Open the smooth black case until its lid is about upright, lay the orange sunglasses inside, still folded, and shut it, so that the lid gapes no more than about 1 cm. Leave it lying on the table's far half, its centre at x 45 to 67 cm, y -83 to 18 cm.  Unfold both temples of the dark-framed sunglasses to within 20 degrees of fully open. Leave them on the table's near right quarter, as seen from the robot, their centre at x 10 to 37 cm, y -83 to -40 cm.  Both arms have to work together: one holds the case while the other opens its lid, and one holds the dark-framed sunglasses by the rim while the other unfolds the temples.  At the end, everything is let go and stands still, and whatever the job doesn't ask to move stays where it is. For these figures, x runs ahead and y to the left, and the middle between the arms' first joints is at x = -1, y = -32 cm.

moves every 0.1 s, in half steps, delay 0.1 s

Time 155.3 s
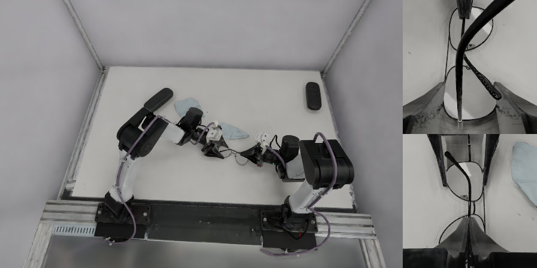C560 R534729358409519537537498593002 L520736362590524464463501407049

R501490496497500508498 L497510490494504501490
R500490500498500506498 L496510492496504502490
R500490500 L497510493
R500490500 L497510493
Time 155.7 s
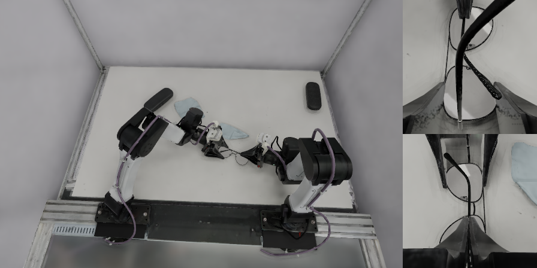C560 R534729358409518538539499592002 L520736362590524464463500407049

R500490500 L497510493
R500490500 L497510493
R499492502 L497510493
R499492502 L497510493
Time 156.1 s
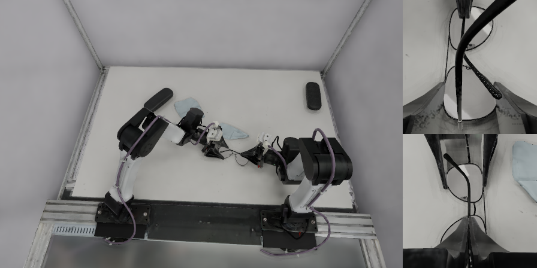C560 R534729358409517538539502592002 L521736362590524464462500407049

R499492502 L496510495
R498492503 L496510495
R498492503 L496510495
R498494503 L496510495
R498494503 L496510495
R498494503 L496510495
R498494503504498501515 L496510495
R498494503504498501515 L496510495
R498494503503498500513 L496510495
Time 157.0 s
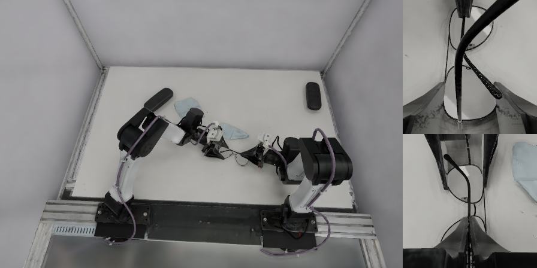C560 R534728357409517538539502592003 L521736362590524463462500407049

R503508502 L496510495
R505514504492506497500 L496510495
R503518502491506496500 L496510495
R504518501490506497500 L496510495
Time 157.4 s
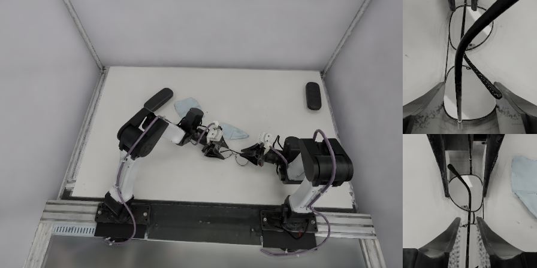C560 R533725358408513536536497593016 L521736362590524463462500407049

R503520502486506482500 L496510495
R502516504482504470500 L496510495
R499512504482502457500 L496510495
R496520492476500451500 L496510495
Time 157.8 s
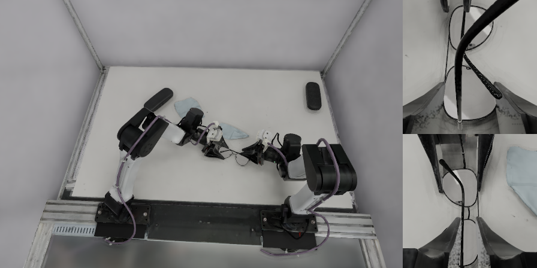C560 R534726359410519538539500592016 L521736362590524463462500407049

R499548477463502446500 L496510495
R505562469456504444500 L496510495
R509554470460504442500 L496510495
R510542475466502444500 L496510495
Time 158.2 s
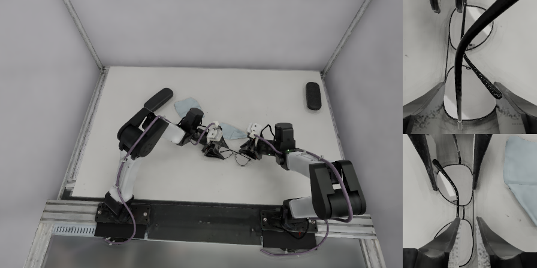C560 R532725361417544535538498592016 L521736362590524463462500407049

R511530478477500456500 L496510495
R513524482484500471500 L496510495
R513524482490500483484 L496510495
R508518486494500491484 L496510495
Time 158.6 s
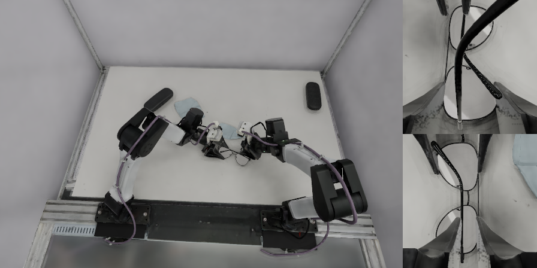C560 R533728360427562530539501592013 L521736362590524463462500407049

R500510493499498494490 L496510495
R498506496 L496510495
R495504496 L496510495
R495504496 L496510495
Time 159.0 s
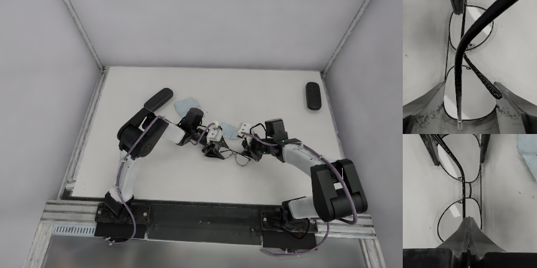C560 R534730359429564530540501592000 L521736362590524463462500407049

R499498494505498514500 L496510495
R503492492512498528500 L496510495
R507486490517498542500 L496510495
R508482489520498551500 L496510495
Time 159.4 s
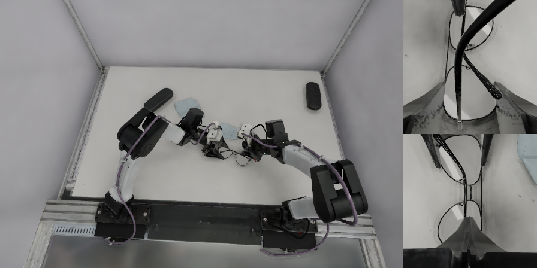C560 R534730358427560531539500592000 L521736362590524463462500407049

R506476492522496555500 L496510495
R502470494524496556500 L496510495
R500462497527494559500 L496510495
R501460496528494560500 L496510495
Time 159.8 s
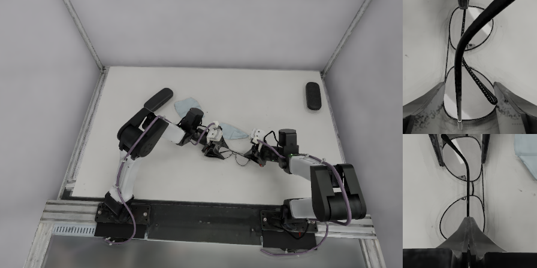C560 R537730357417541537541502591000 L521736362590524463462500407049

R497460498523492546500 L496510495
R494456501521492532500 L496510495
R494452505520492520517 L496510495
R497464500515494513517 L496510495
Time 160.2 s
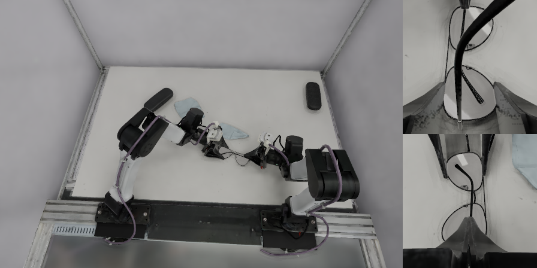C560 R537728357410522539540503592000 L521736362590524463462500407049

R500482493506496509515 L496510495
R503492490500498507500 L496510495
R503498490496500505500 L496510495
R503500492 L496510495
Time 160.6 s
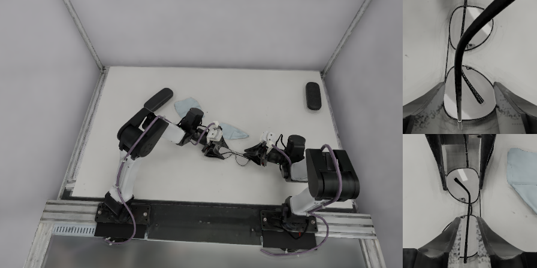C560 R537724357409517538538499592016 L521736362590524463462500407049

R501502496 L496510495
R500504500492500487500 L496510495
R499506502488500472500 L496510495
R498506506483500458500 L496510495
